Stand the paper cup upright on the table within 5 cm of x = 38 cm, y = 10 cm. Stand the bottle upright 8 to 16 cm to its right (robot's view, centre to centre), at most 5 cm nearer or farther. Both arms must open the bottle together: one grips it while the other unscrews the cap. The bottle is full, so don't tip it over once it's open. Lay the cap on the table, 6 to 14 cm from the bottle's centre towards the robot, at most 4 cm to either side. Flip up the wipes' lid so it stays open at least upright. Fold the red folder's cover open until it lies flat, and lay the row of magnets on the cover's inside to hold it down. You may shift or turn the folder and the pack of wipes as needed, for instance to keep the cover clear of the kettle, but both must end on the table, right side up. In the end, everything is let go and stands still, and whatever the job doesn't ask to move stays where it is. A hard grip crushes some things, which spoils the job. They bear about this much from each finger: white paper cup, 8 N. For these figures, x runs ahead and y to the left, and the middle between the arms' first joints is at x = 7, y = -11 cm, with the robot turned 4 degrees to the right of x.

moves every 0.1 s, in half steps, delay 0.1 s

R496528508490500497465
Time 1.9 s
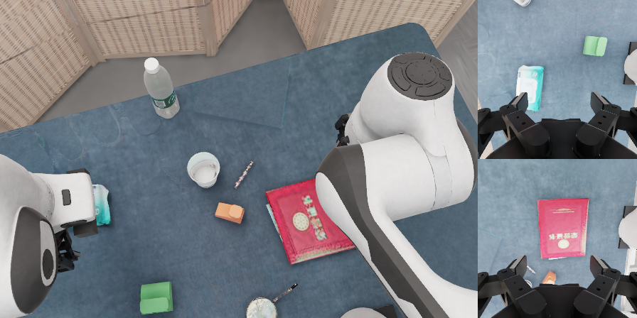C572 R550693304501600497526497403085e579606194 L429688277497600501523502403085e458606161

R493556518481500494465
R490574527477498492468
R491542524488498497477
R494532515488500497486
R494544512484500495495
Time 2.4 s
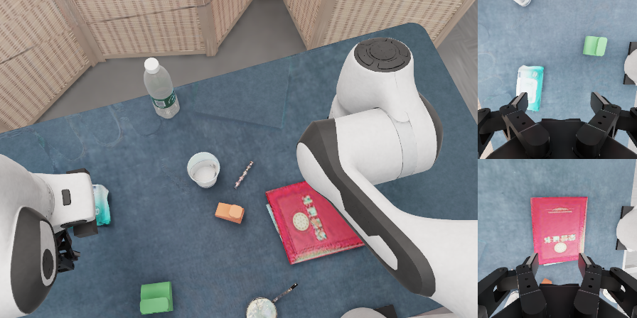C572 R548705308504598483526483405052e574600212 L429688277497600501523502403085e458606161

R490572523478500494500
R491548524488500497500
R493534518488500497500
R492540513482498496500
R490572523475498494500
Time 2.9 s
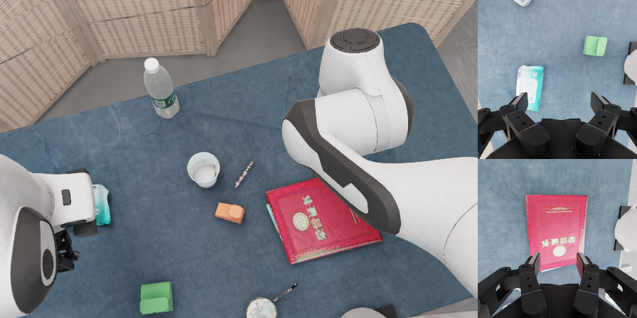C572 R547717312508595469525468409050e569599229 L429688277497600501523502403085e458606161

R490552523486500495500
R493536518488500497500
R492536513484500495500
R491564522478498494500
R492552523486500495500
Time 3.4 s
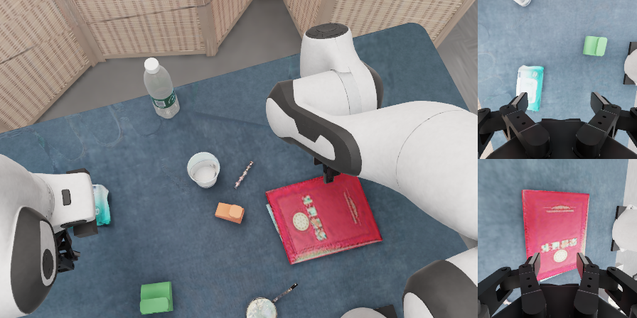C572 R545732316513588454524452416050e563603251 L429688277497600501523502403085e458606161

R495528514490500497500
R496516508490500497500
R496530511488498497500
R494532512490498497500
R497518510493500498500
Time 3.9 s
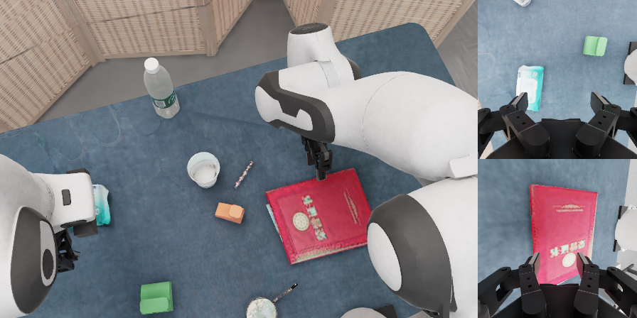C572 R544742319516582445523443421050e559610266 L429688277497600501523502403085e458606161

R499510506
R499514506496500498500
R499516506496500498500
R498514507494500499500
R499512506494500499500
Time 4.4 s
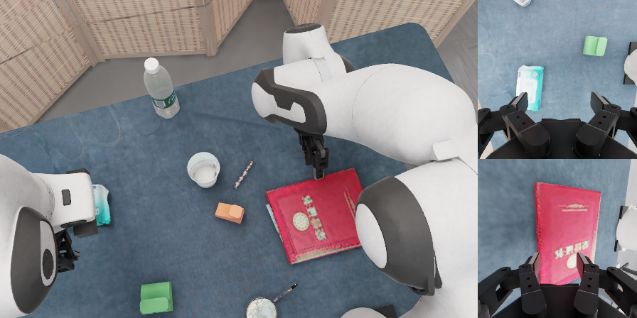C572 R543745321517580442522440423050e557613271 L429688277497600501523502403085e458606161

R498508504
hold
hold
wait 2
R503526488
R508554477
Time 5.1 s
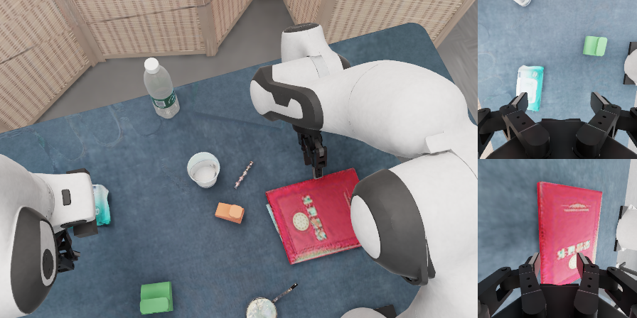C572 R543747321517579441522438424050e557615274 L429688277497600501523502403085e458606161

R509566476
R506554485
R504524495
R502512493
R503506490
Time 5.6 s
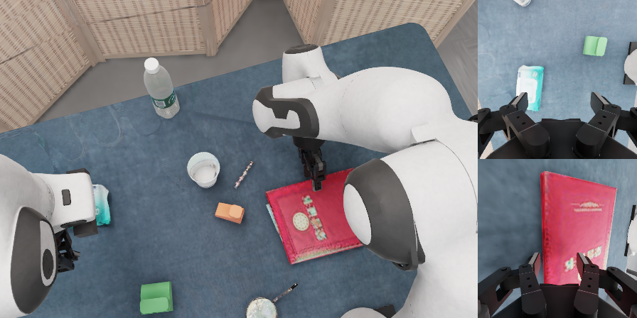C572 R545758316517579440522438425050e556618277 L429688277497600501523502403085e458606161

R504504489
R504500485
R504498485
R503492488
R503484490
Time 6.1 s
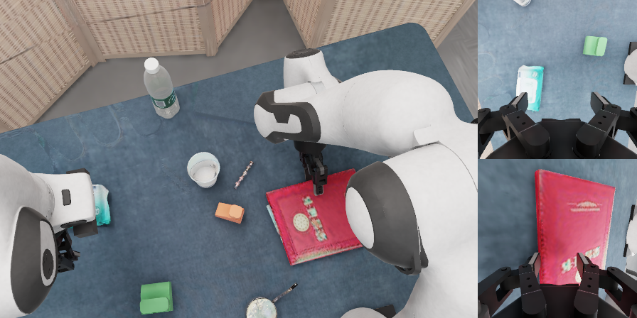C572 R545758314517579440522438425050e556617276 L429688277497600501523502403085e458606161

R504478489
R505474486
R505474486
R505474486
R505474486
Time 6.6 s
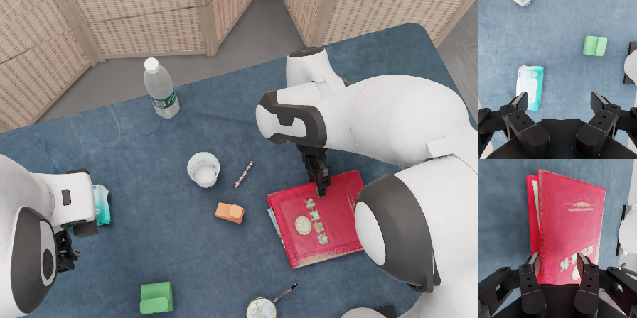C572 R546752312517579441522438424050e558613271 L429688277497600501523502403085e458606161

R505474486
R504474485
R505476484
R505476484
R505476484
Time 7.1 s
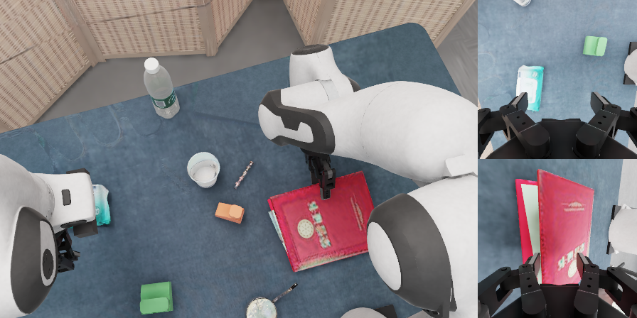C572 R547745308517579441522438424050e559609265 L429688277497600501523502403085e458606161

R505476484
R506476481
R506478481
R506476481
R506478481
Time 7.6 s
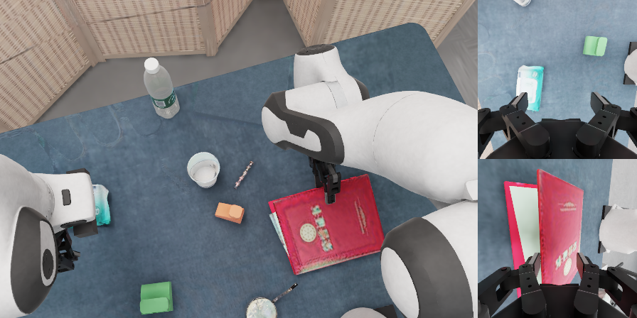C572 R548739305517579441522438424050e561606259 L429688277497600501523502403085e458606161

R507480480
R508484477
R508486474
R508488474
R506492478
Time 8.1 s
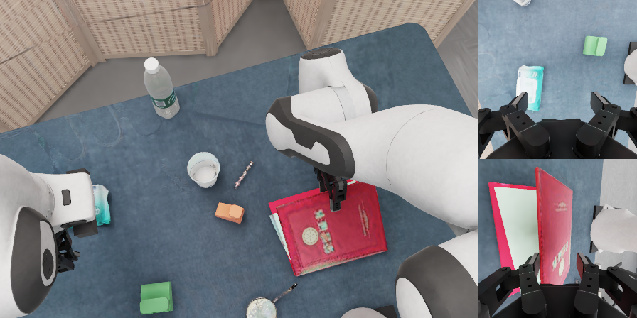C572 R550734299517579441522438424050e563603252 L429688277497600501523502403085e458606161

R505494484
R503498490
R503496490
R503494488
R504492485
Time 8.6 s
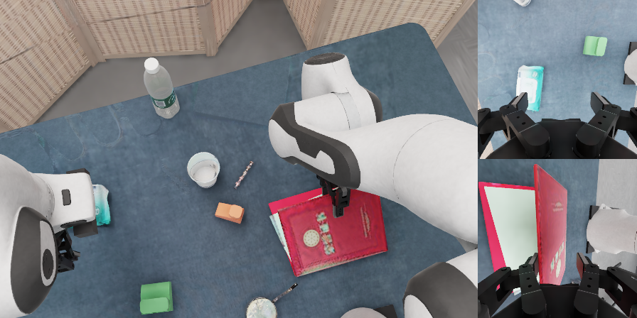C572 R550733296517579441522438424050e564602248 L429688277497600501523502403085e458606161

R504494485
R503498490
R502500496
hold
hold
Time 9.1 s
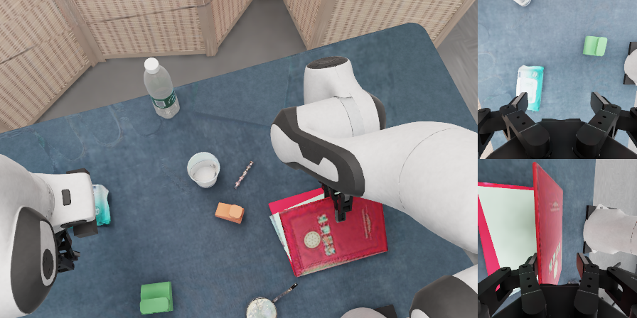C572 R551732294517579441522438425050e565601246 L429688277497600501523502403085e458606161

R500500500500500500460
R500500500500500500460
R500500500500500500460
R500498497500502500462
R500498497500502500471
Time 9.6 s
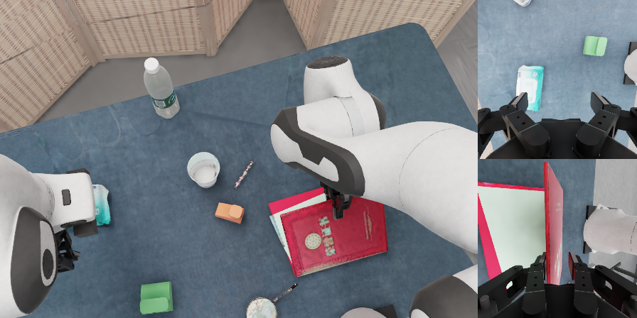C572 R551732294517579441522438424024e565601246 L429688277497600501523502403085e458606161

R500498497500500500480
R500500497499500498490
R498504501502500499494
R500504503502500499494
R498504501502500499494
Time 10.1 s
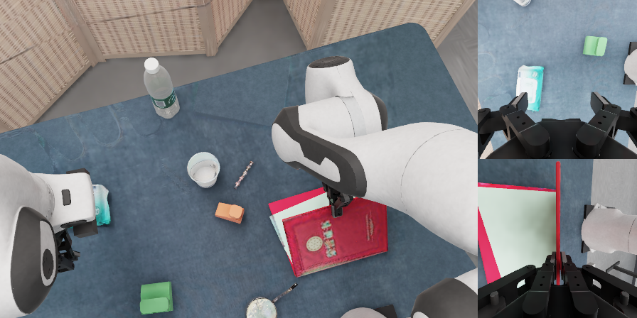C572 R551731293516578440521438425006e565601244 L429688277497600501523502403085e458606161

R498492511506498501494
R498482521508496501494
R507470532519488506494
R516466531526482508494
R522470523530482510494
R526476521528482511494
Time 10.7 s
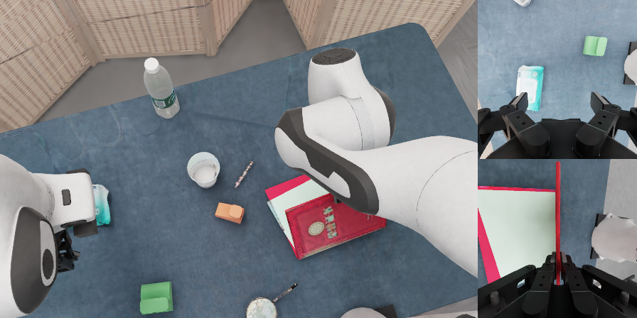C572 R552726300517588455532452418006e568599236 L429688277497600501523502403085e458606161

R531482524527482512494
R533482528527482512494
R539482526525482514494
R541486524526482515494
R543490528525482516494
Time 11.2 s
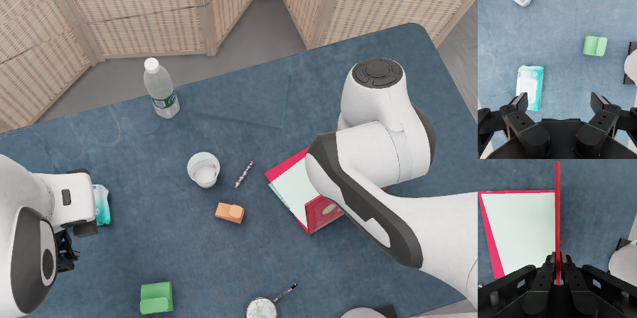C572 R560721308511598482550478416006e574599218 L429688277497600501523502403085e458606161

R544494529526482518494
R547498532524482519494
R550500533524480519494
R552504533523480520494
R552504536522482523495
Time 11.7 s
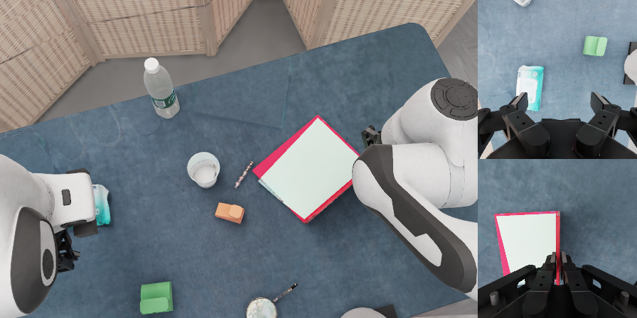C572 R572719317496600506566507425005e580601210 L429688277497600501523502403085e458606161

R553508540520482523495
R550510543520482523495
R530508530511488514495
R529508528509490516495
R528508534510488517495
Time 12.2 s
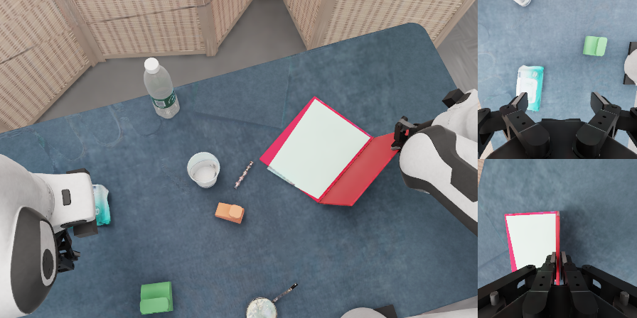C572 R584721326478595520572530438005e587601214 L429688277497600501523502403085e458606161

R540512537512488519495
R522508519506492508495
R500500500500500500494
R500500500500500500494
R502498496
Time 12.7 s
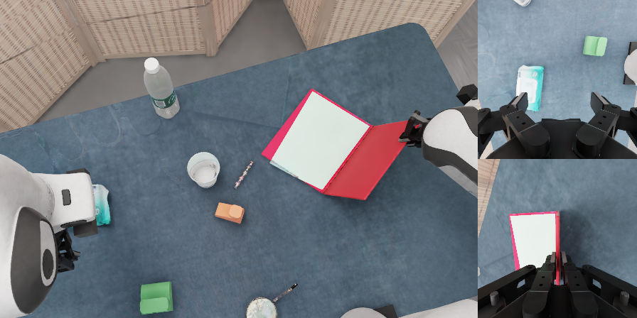C572 R590723331470592525573539443006e591601220 L429688277497600501523502403085e458606161

R496498498
hold
hold
R499502496502500506540
R502506496504500509540
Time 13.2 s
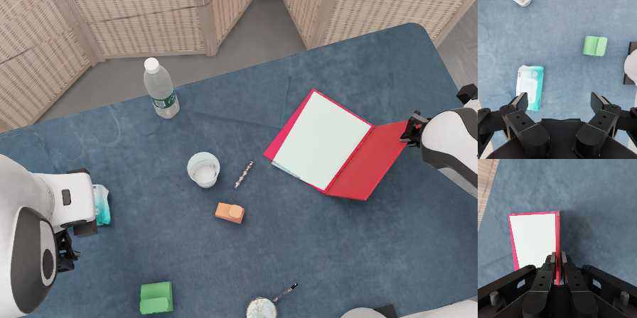C572 R590723331471592525573538444006e591601219 L429688277497600501523502403085e458606161

R508516494507498512540
R512524493507500512539
R511526494507500512531
R510520497507498510522
R516524491505498506513
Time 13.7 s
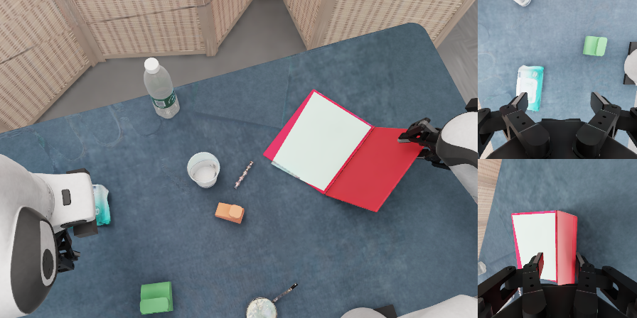C572 R592727329462588529569548446046e596603220 L429688277497600501523502403085e458606161

R524530485501500502505
R529540478
R527544480
R526548481
R526548481
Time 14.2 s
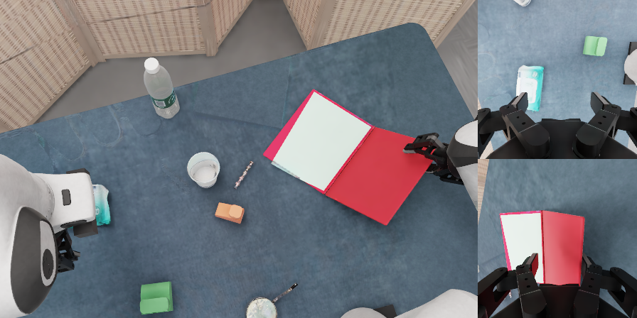C572 R599736324461587530568550446055e599604224 L429688277497600501523502403085e458606161

R521550484
R519550488
R514548492
R512544496
R509540496
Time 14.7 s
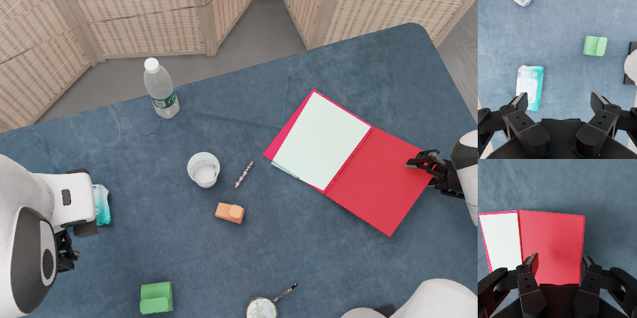C572 R604749320461587530568549446055e606607231 L429688277497600501523502403085e458606161

R509536496
R509530496
R509526496
R515516494
R522508489
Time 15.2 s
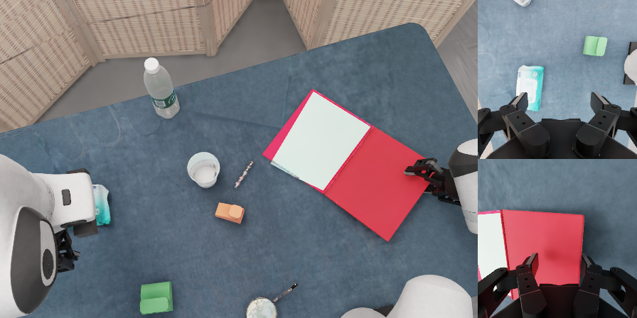C572 R606757318460587530568550446055e614612233 L429688277497600501523502403085e458606161

R525492484
R524482482
R521458482
R516440485
R507458490e442468489
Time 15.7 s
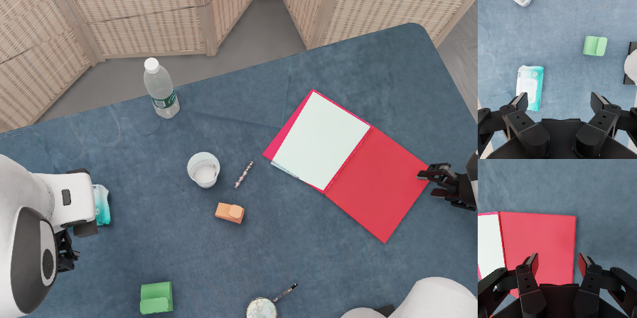C572 R612752314461587530568550447055e611610229 L429688277497600501523502403085e458606161

R501486494e474486505
R495502504
hold
hold
hold
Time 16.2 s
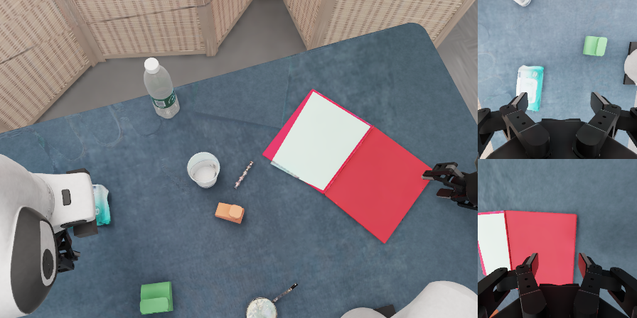C572 R612749313461587530568549446055e605606228 L429688277497600501523502403085e458606161

hold
hold
hold
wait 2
R471500502498500497473
R441498504495500494473
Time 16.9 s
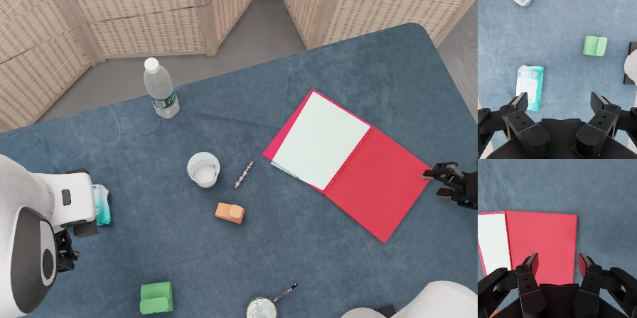C572 R612748314460587530568550447054e604606228 L429688277497600501523502403085e458606161

R422500503493500490476
R428500501493500490485
R437496502494502492494
R437496502494502492500
R433500500493500490500
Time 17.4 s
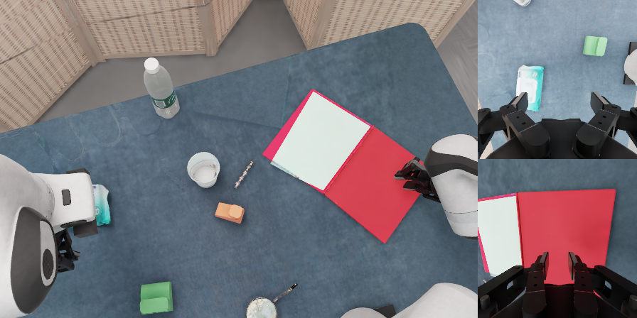C572 R593748315465590526571543445028e597603231 L429688277497600501523502403085e458606161

R430500503493500490500
R432500503493500490500
R432498503493502490500
R432500503493502490500
R432500503496500491500
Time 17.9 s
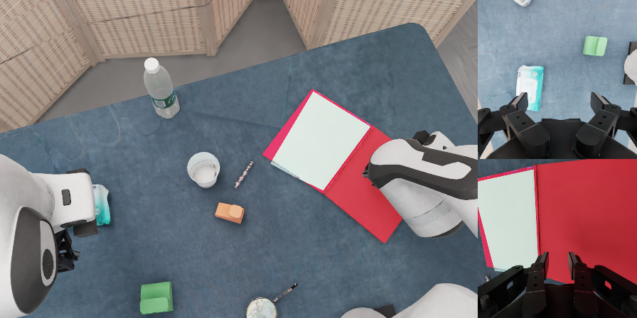C572 R575747316472594520574535443028e588601235 L429688277497600501523502403085e458606161

R435500504494500492500
R434500502493502490500
R435500504493500490500
R434500505494500489500
R435498506493500490500
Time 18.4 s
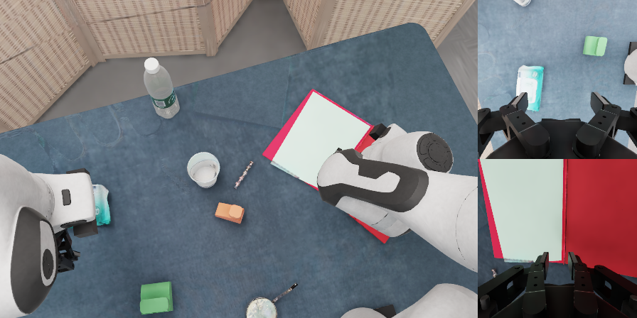C572 R557747318478596515577526442028e577600239 L429688277497600501523502403085e458606161

R435500504493500490500
R435500504493502490500
R434500505494502492500
R432502503493500490500
R435502506493500490500
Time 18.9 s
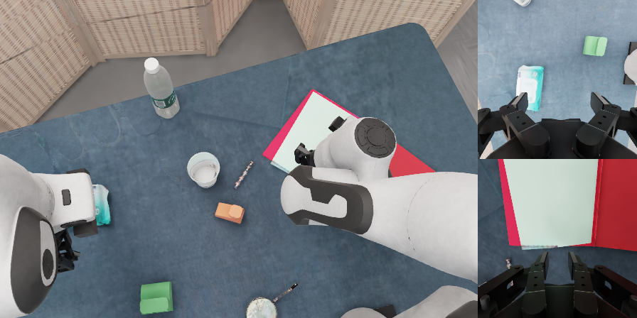C572 R538746319485598510578518440028e569600241 L429688277497600501523502403085e458606161

R434500505493500490500
R434500505494500492500
R432500503494500492500
R434502505494500489500
R438502504494500489500
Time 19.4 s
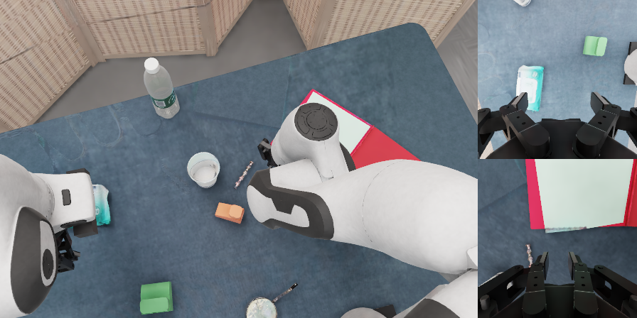C572 R521745320492600505580509440028e561601245 L429688277497600501523502403085e458606161

R462502503495500494500
R474504502496502495500
R474502502
R466502501496500495500
R473504500
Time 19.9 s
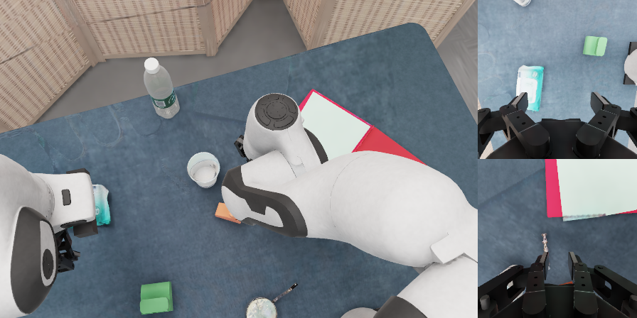C572 R510745321496600502580504440028e555603247 L429688277497600501523502403085e458606161

R484504502
R486504501499500496500
R485504496
R486504501
R490504500
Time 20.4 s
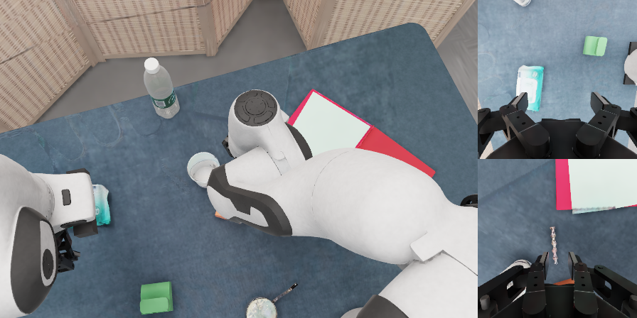C572 R505745322498600501580502440028e551604248 L429688277497600501523502403085e458606161

R490504500498500497500
R493504498
R497504500
R503504498
R503504498
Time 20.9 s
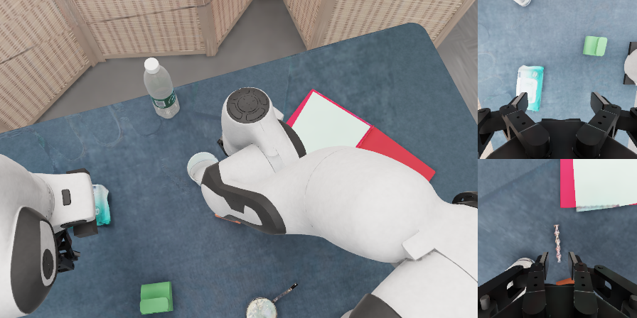C572 R503745322500600500580500440028e550604249 L429688277497600501523502403085e458606161

R502504499
R502504499
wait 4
R506526511500494500500
R510546520500490500500
R511556524498490501500
R503538518498492501500
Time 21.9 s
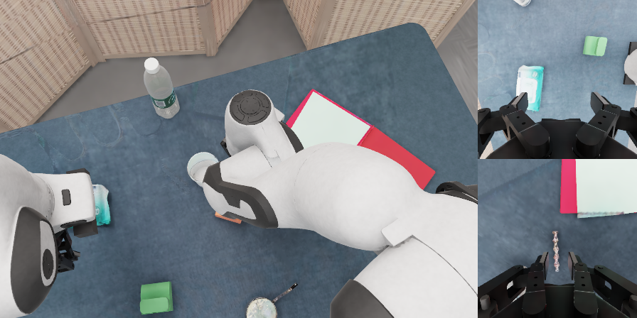C572 R505751324500600500583499444028e546607252 L429688277497600501523502403085e458606161

R498522507
R497520502
R498524501
R500520503
R500514503
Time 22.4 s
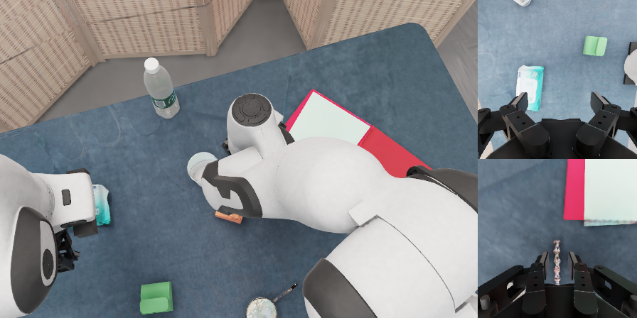C572 R505758325500600499584499446028e541610257 L429688277497600501523502403085e458606161

R497510502
R497512502
R498514501
R498510501
R498504501
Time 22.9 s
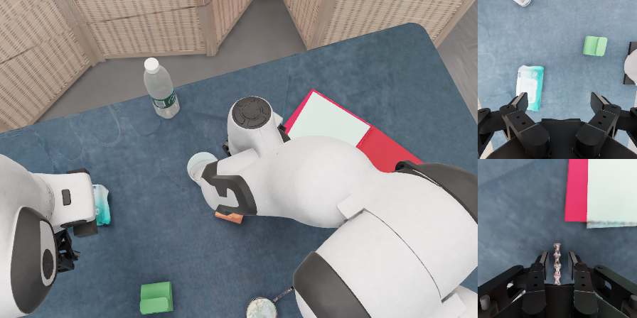C572 R505762326500600499584499446028e539612259 L429688277497600501523502403085e458606161

hold
hold
hold
R500500500501498502472
R500500500500498500472
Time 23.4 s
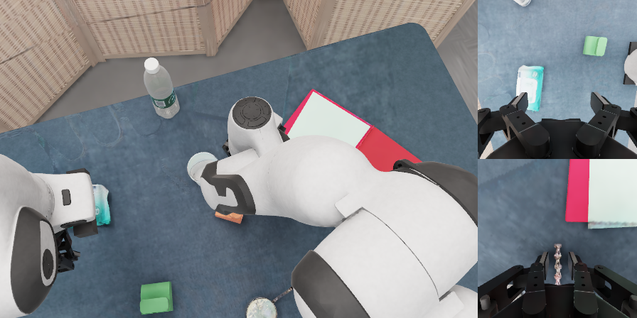C572 R505762326500600499584500446026e539612260 L429688277497600501523502403085e458606161

R500500500500500500475
R500498500500500500484
R500498500500500500490
R500500500500500500490
R506470498500500500490
R512440499
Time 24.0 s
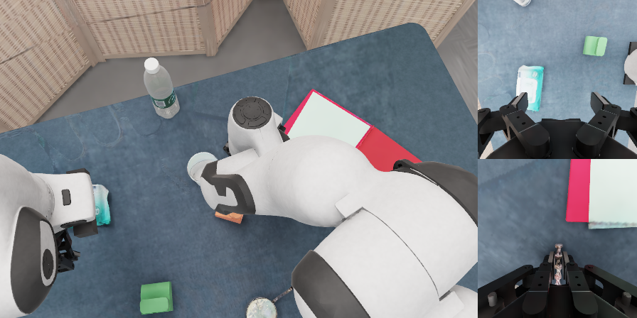C572 R505761326500600499585500447010e540612259 L429688277497600501523502403085e458606161

R541444494
R564476492
R580504493
R543502498
R539494496
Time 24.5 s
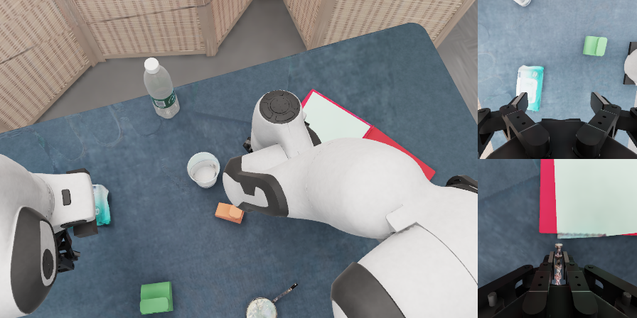C572 R518754325500600499584500446010e548606254 L429688277497600501523502403085e458606161

R554498495
R580502493
R553496498
R544498495
R552500496
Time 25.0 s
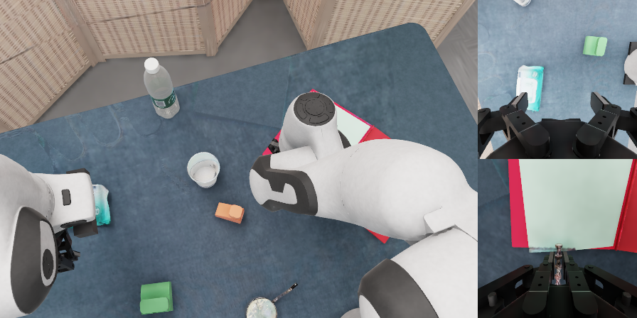C572 R531753324500600499584500446010e555604252 L429688277497600501523502403085e458606161

R578500494
R552496496
R544498495
R552502496
R578502494
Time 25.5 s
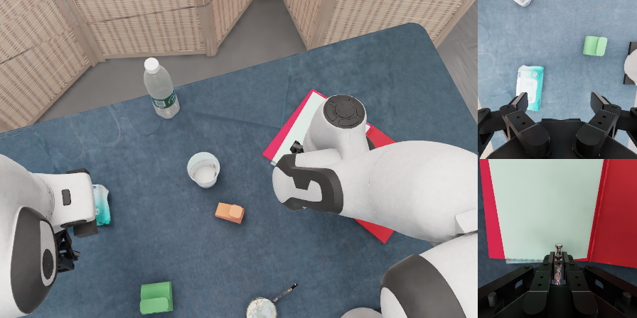C572 R545753322500600499584500446010e560603251 L429688277497600501523502403085e458606161

R552498496
R544496495
R552500496
R578500494
R552498496
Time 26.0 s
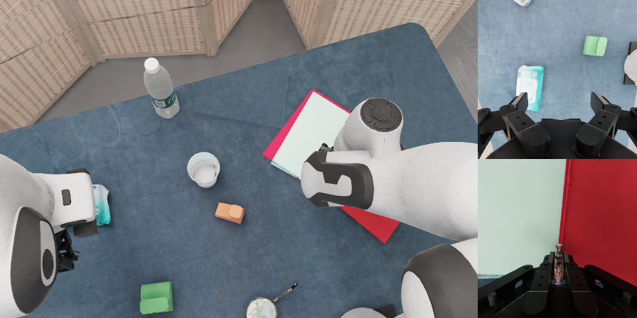C572 R561753321500600499584500446010e565602250 L429688277497600501523502403085e458606161

R544498495
R552500496
R578500494
R553498498
R542500496
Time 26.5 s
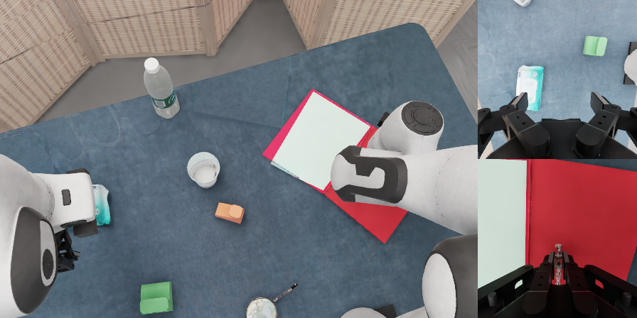C572 R577753320500600499584500446010e570602249 L429688277497600501523502403085e458606161

R548502494
R565502494
R555500496
R528512501
R518522501
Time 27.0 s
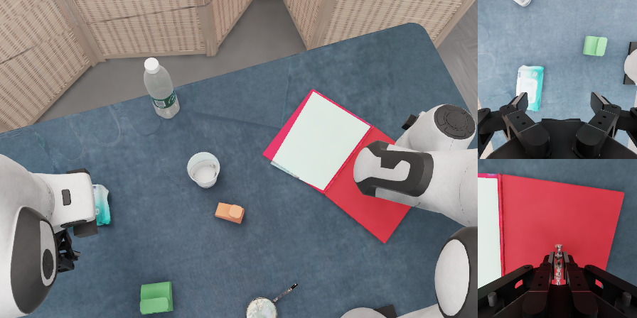C572 R589753319499600499584500446010e572602250 L429688277497600501523502403085e458606161

R516524501e490512533
R511518502e500508523
R513510500
R508510501
R500512503
